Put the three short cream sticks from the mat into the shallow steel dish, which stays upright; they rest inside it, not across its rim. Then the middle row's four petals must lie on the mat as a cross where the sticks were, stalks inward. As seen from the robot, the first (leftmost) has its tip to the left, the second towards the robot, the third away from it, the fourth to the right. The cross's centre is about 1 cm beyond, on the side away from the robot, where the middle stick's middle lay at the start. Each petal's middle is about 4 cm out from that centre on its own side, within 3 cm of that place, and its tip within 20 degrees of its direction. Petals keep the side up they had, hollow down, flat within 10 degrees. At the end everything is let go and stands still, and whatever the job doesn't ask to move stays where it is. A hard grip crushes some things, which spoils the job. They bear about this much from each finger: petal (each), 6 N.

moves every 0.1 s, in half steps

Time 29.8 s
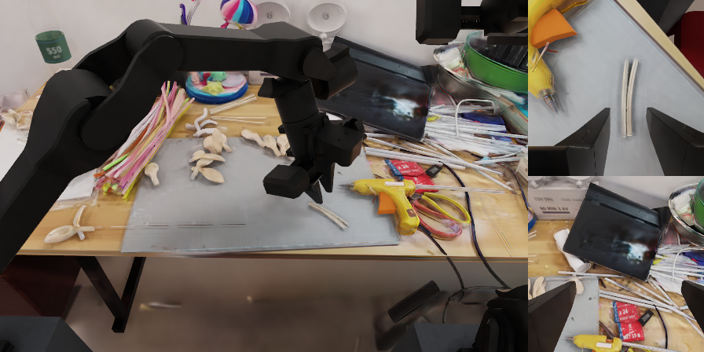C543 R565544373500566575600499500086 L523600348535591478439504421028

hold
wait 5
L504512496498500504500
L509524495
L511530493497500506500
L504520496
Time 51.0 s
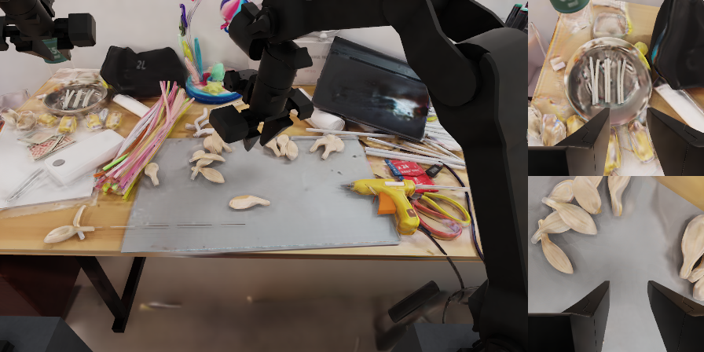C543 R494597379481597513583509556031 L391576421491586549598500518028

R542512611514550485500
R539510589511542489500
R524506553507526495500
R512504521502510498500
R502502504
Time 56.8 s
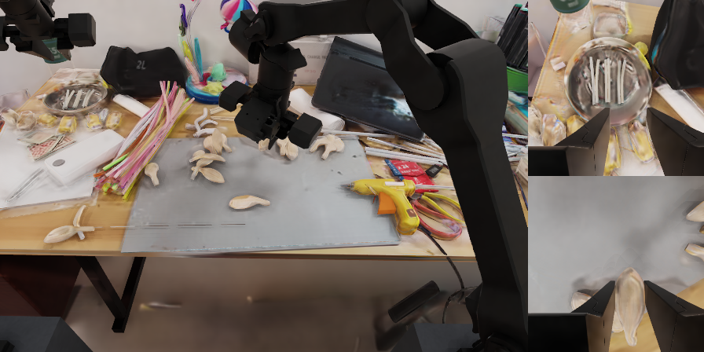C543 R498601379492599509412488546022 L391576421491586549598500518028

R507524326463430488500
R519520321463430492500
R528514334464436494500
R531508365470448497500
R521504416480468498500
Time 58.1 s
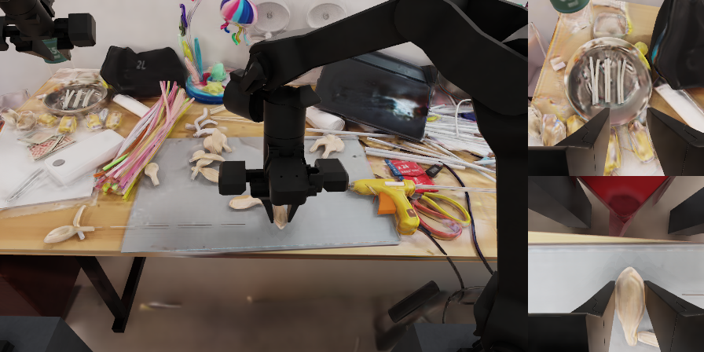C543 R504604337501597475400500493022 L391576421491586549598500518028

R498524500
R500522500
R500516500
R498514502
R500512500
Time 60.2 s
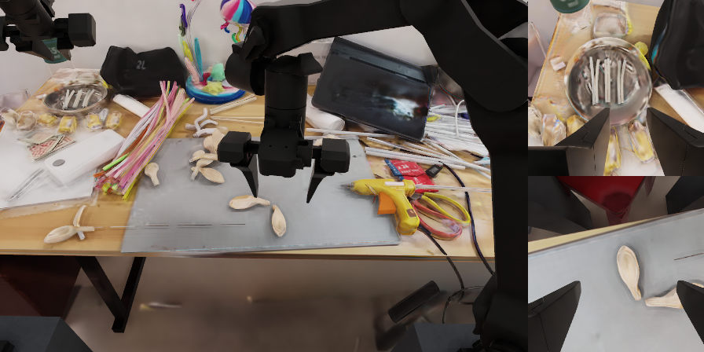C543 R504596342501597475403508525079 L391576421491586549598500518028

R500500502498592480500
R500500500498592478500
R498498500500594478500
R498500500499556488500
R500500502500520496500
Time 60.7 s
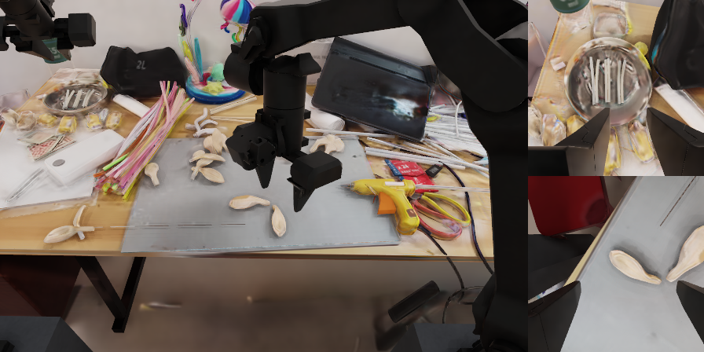C543 R504596343501597476440520578079 L391576421491586549598500518028

hold
hold
hold
R498500514502504500500
R492502551506520503500
R487504601513540507500
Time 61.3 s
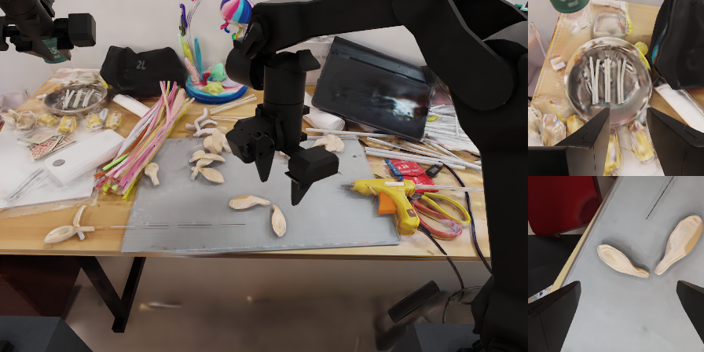C543 R503596346500597477443519580079 L391576421491587549598500518028

R493508642519556508500
R504510663521564510500
R518510667521566510500
R529510654517562512500
R533508624515550510500
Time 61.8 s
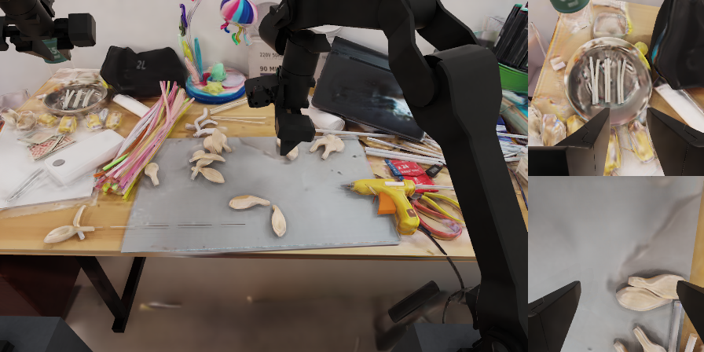C543 R505600384485599498491501600079 L391576421491587549598500518028

R526504577509532507500
R509502531504512502500
R499502506
hold
hold
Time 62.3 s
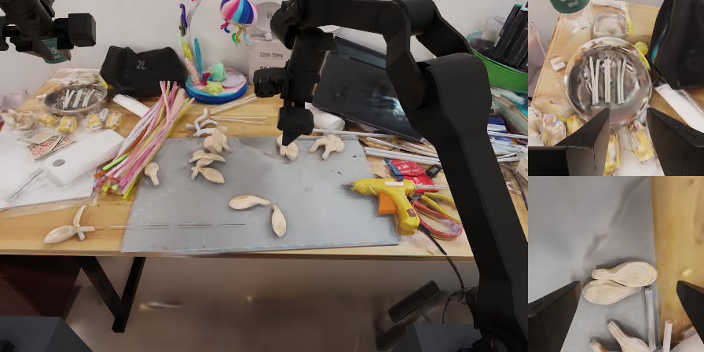C543 R508601394483598503505497600079 L391576421491586549598500518028

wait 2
R494508501498502500500
R492520501494502497500
R492526501494502495500
R496526502
R498528500
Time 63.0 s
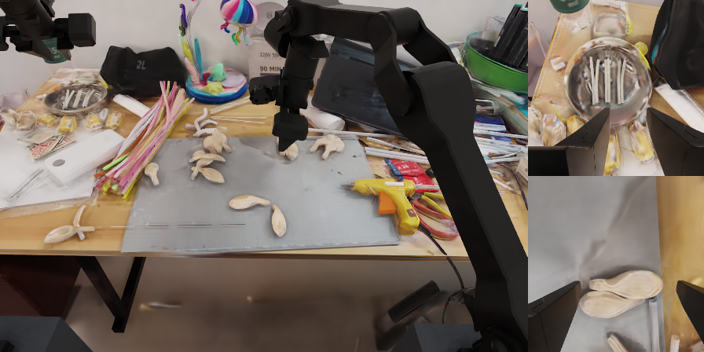C543 R507605394485599501506500600079 L391576421491586549598500518028

R500524498
R502520498
R500510502
R500508500
R500502500500502500488
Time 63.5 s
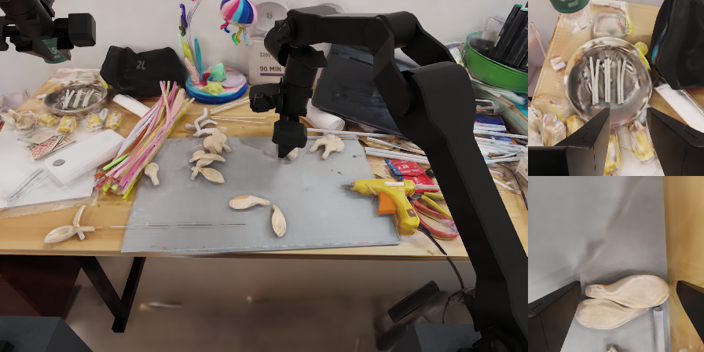C543 R507610394485599501506500600074 L391576421491586549598500518028

R500500500500502500488
hold
hold
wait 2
R496498500
R490496501
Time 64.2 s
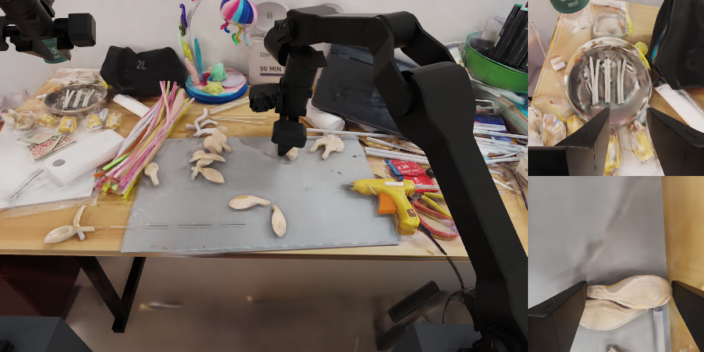C543 R507609394485599501507500600068 L391576421491586549598500518028

R490484501
R496472500
R497454488504500502500
R497446475506500505500
R496466479
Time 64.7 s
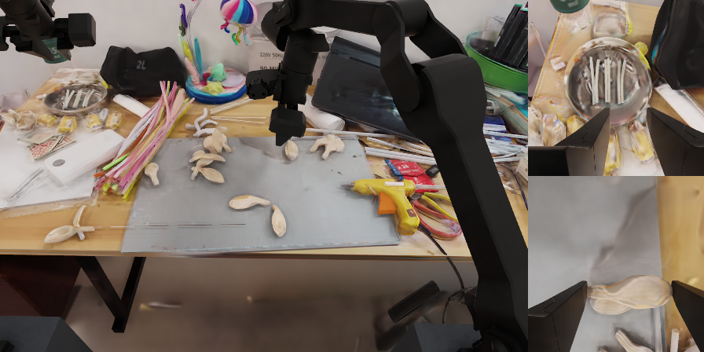C543 R505601392484599503507498600068 L391576421491586549598500518028

R499490494
hold
hold
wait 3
R499502494
R492504479500496500500
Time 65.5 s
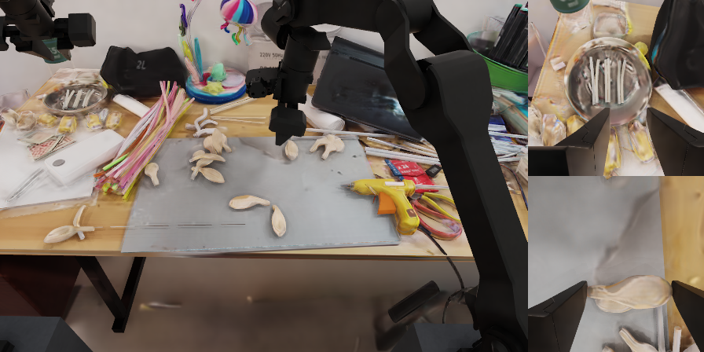C543 R505600390483599503507498600068 L391576421491586549598500518028

R486506460500492500500
R482508444498490498500
R482510430498490498500
R484512422498490498500
R491516421498488500500
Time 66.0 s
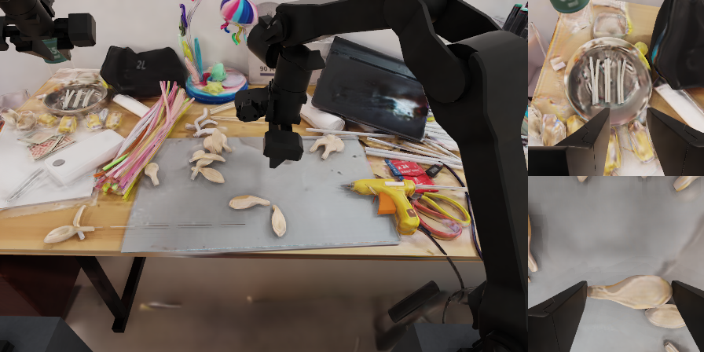C543 R501602374484599501498499600068 L391576421491586549598500518028

R496516427498490500500
R498512441498492500500
R500506464
R502502484
hold
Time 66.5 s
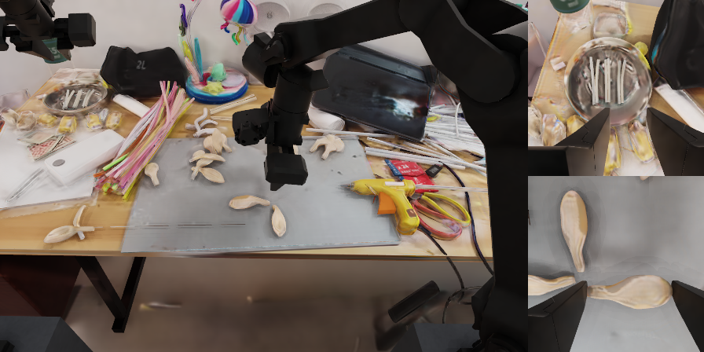C543 R501604364484599499494500600068 L391576421491586549598500518028

hold
hold
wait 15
R498512500
R496522500500502500500
R496522498
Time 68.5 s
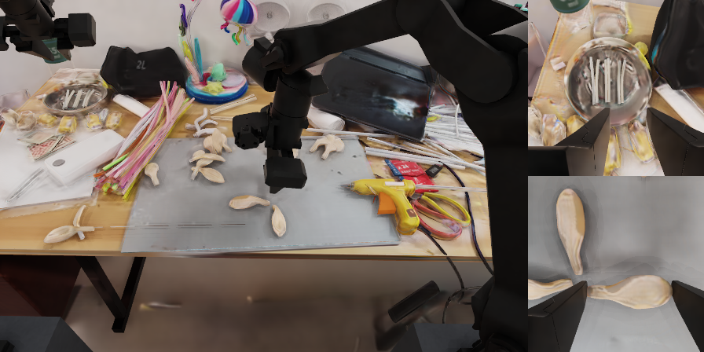C543 R501606364484599499494500600068 L391576421491586549598500518028

R500518500
R500516500
R500512500
R500508500
R500504500500500500506
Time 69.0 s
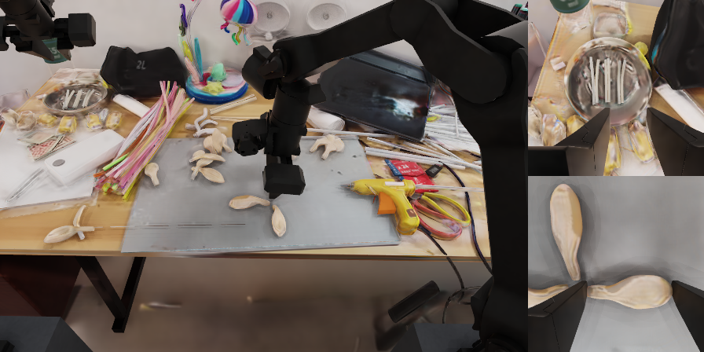C543 R501609363484599499494500600068 L391576421491586549598500518028

R500502500500500500506
hold
hold
hold
hold
R500480500
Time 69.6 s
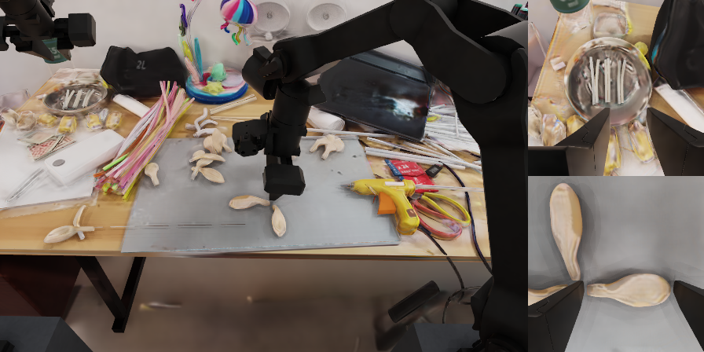C543 R501609363484599499494500600073 L391576421491586549598500518028

R500460500
R505450511
R508454519
R512454523502502500460
R512456521500500500460
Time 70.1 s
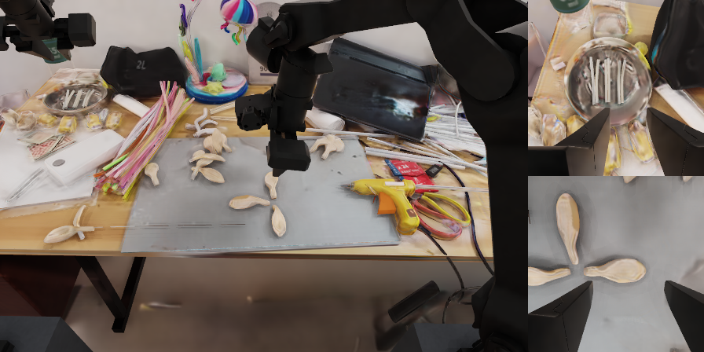C543 R502599366484599499495500600058 L391576421491586549598500518028

R507474513492540501475
R502490504486580502500
R500500500482602502510
R498500500482600502500
R498498500482600502500
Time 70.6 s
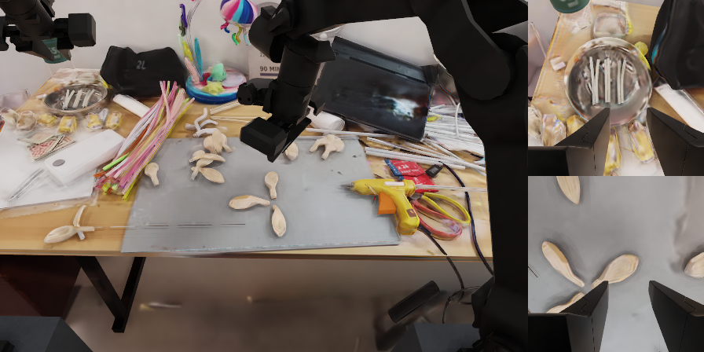C543 R503596368484599499560510579033 L391576421491586549598500518028

R500500500482600502500
R500498502484600502500
R500500502484600502500
R500500500490560501500
R500500500496522502500
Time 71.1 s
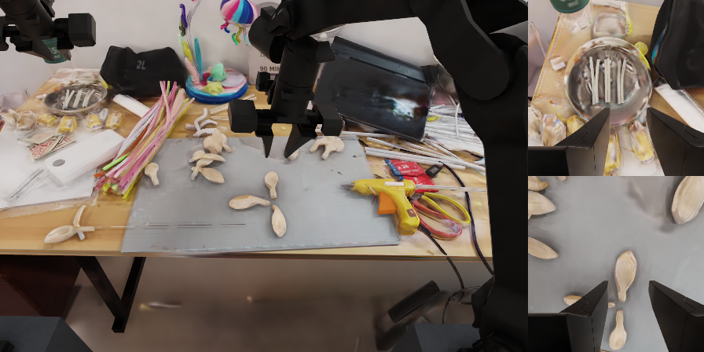C543 R503596368485599499597515519033 L391576421491586549598500518028

hold
hold
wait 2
R512506523505508494500
R538520577518524482500
R560528617529538473500
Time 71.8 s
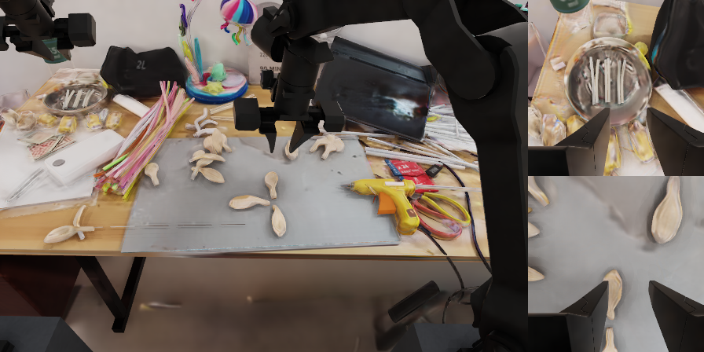C543 R505597373489599504598510515033 L391576421491586549598500518028

R557524601527534477500
R529510549513518487500
R505502511504504496500
hold
hold
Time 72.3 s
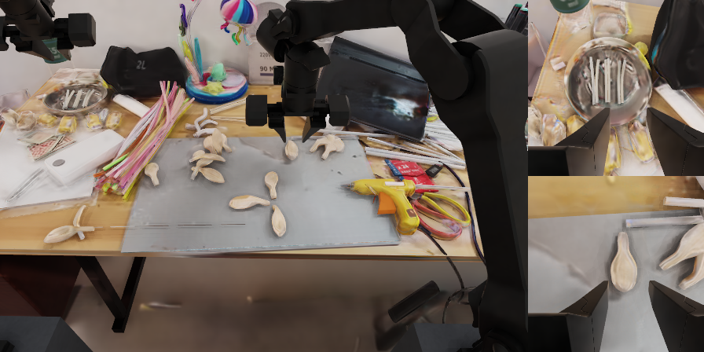C543 R512601386502598517600498500033 L391576421491586549598500518028

hold
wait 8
R499510506500496500500
R497520512500494500500
R495522511500494500500
R497524506
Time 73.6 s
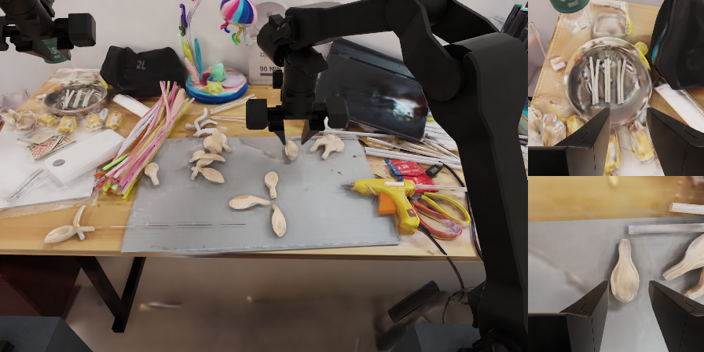C543 R512604388502598518600498502033 L391576421491586549598500518028

R498526502
R500522498
R500516498
R500514498
R500512498
